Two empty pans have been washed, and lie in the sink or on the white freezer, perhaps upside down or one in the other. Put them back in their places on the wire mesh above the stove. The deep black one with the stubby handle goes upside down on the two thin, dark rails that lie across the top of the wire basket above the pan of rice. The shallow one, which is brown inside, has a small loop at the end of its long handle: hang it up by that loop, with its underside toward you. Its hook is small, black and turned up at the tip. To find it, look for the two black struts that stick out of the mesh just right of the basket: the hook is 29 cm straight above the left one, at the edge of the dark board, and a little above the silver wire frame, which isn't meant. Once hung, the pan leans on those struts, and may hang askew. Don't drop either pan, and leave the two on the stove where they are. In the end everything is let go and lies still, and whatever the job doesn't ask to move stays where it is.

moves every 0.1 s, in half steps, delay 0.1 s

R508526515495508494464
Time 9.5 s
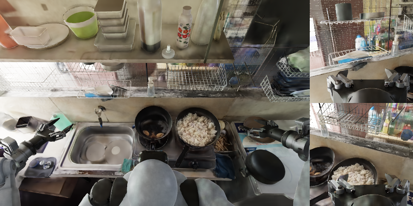C550 R610658350472559576593498536090e569611228 L383656355536528589592503461090e387672210

R515552531489516489464
R509564533485516487475
R509564533487516487493e504492516
R509564533487518487500e513496513
R505562534487516489500
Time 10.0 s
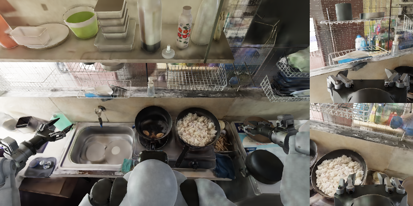C550 R615672358493569572597489520055e567608233 L383656355536528589592503461090e387672210

R508564535487514489500
R511568531485516487500
R511566529485516487500e510482543
R514568523486514483500e516488539
R514570519488512483500
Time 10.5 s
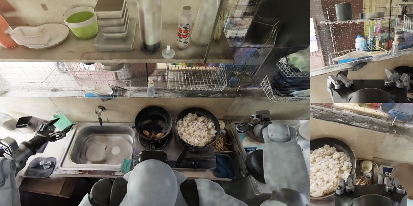C550 R621690366515576563597476506055e568603244 L383656355536528589592503461090e387672210

R514574515488510483500
R507546507493504491500
R510544495493502489500
R525554489494504480500e523504512
R524572481492502479500e532504515
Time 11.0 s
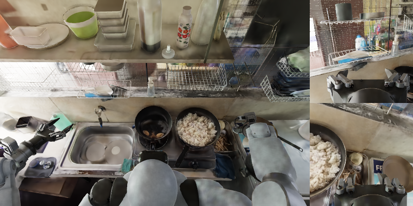C550 R626701366529577557593463502055e570601251 L383656355536528589592503461090e387672210

R507548489495500488500
R512542477497496488500
R527544465498494480500
R525558453496494480500e523510490
R511538471497496488500e523510490
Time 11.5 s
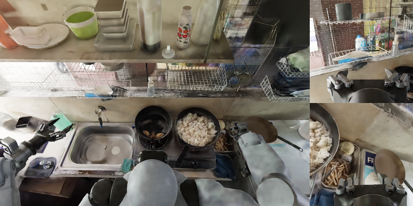C550 R633713360541572556584447507055e574602252 L383656355536528589592503461090e387672210

R511532467499494490500
R526532455502488482500
R524546441500490482500
R512532463499496490500
R512530463499494490500
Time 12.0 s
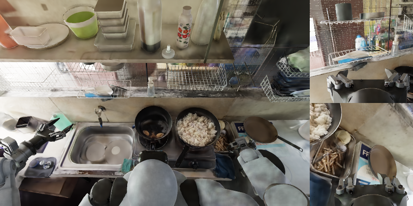C550 R637721350546566559576436513055e578604249 L383656355536528589592503461090e387672210

R524532455500488482500
R524544439500490484500
R514530460499494492500
R516532460499496490500
R524532455500490482500
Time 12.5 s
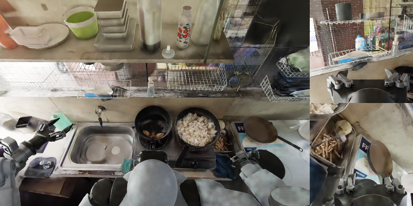C550 R643726341550558565563425519055e582606250 L383656355536528589592503461090e387672210

R524548439498490482500
R516530460499494490500
R510538461497498492500
R510544457496496482500
R507562445494498480500
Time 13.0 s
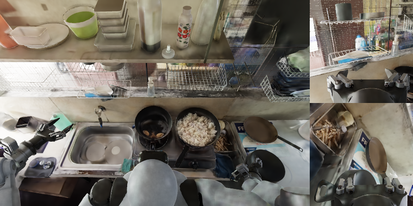C550 R648735330553550568549416524055e593611253 L383656355536528589592503461090e387672210

R502542462497498490500
R487548471493504495500
R483552472493508487500
R465566473493508489500e583578508
R476548480495506492500e559562502
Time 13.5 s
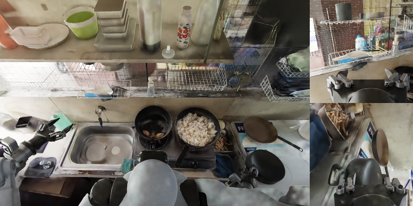C550 R645748321563546563538411527055e610625256 L383656355536528589592503461090e387672210

R477538488496506496500
R481532488495506494500
R477532492498506496500
R483528492498506498500
R485522495498504498500
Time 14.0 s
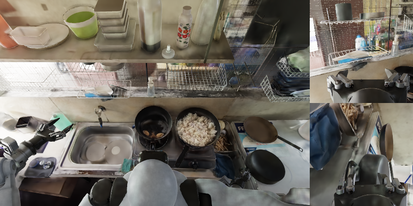C550 R641755318568545558535411527055e621638258 L383656355536528589592503461090e387672210

R489516495
R490514497498502498500
R494514497
R492512499
R493512495498502498500e509524491
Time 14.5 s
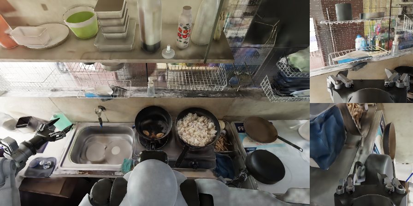C550 R639758318569544557534410528055e625645259 L383656355536528589592503461090e387672210

R493512495e511528491
R496508500
hold
hold
hold
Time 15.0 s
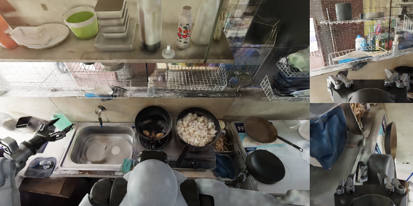C550 R638760317570544556534410528055e627650259 L383656355536528589592503461090e387672210

hold
R508516501502500496500
R519530504505500493500
R525534510505500493500
R527530511504500496500
R530522519
R532518523
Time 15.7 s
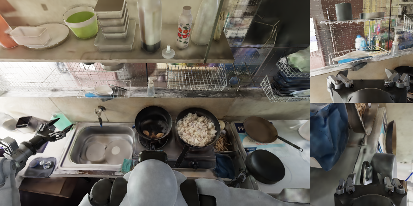C550 R644767320572540557530408526055e631658261 L383656355536528589592503461090e387672210

R533512527
R531514527
R518506516502500498460
R507500507502500498460
R500500502500500500460
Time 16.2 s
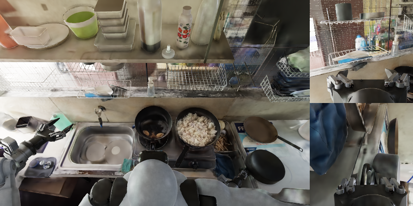C550 R650769325573538558529407524032e631660261 L383656355536528589592503461090e387672210

R498506498498500502469e499500490
R498506498498500502469
R498506496498500502469
R502474498
R504444502
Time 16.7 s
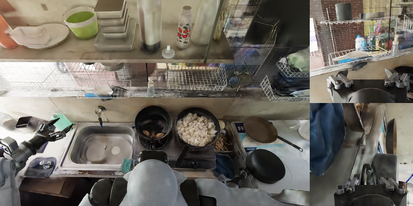C550 R650768325572539557530408525032e629656259 L383656355536528589592503461090e387672210

R509422507
R511418511502500498473
R516412517502500498476
R520410522502500498480
R527406527511500489483e458442486
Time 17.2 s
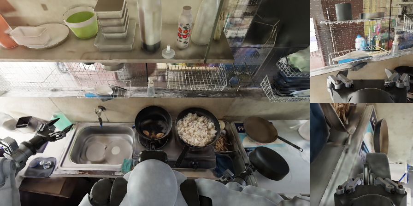C550 R653748327572540557530408526015e620640251 L383656355536528589592503461090e387672210

R529406529516500480486e476466498
R516446517509498487490
R513460511507498489490
R508482503504500496490
R508482503504500496490
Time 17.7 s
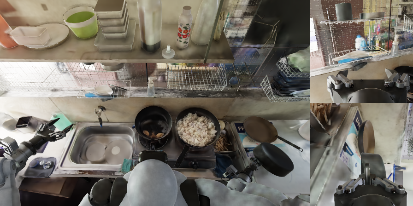C550 R656739330574533559525406522011e615633249 L383656355536528589592503461090e387672210

R508480503504500496490
R508478503505500493490
R505484506504500496490
R502494504
hold
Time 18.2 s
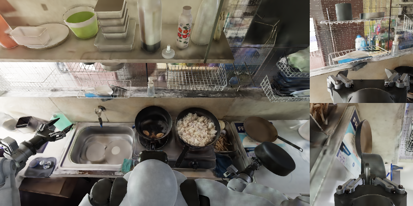C550 R656737331574531559523405520011e614631249 L383656355536528589592503461090e387672210

R502496500
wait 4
R493456513501486492490
R486414523500470484490
R482396526498466480490
R484404522496468482490
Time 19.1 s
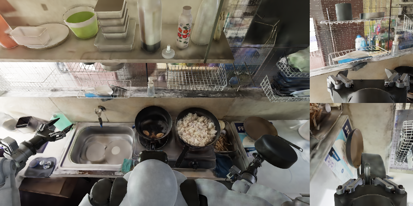C550 R654721335566523572510403522011e603621247 L383656355536528589592503461090e387672210

R476402521500468482490
R474402517502468480490
R467406507504470481490
R460404502508470481490
R451404495512470483490
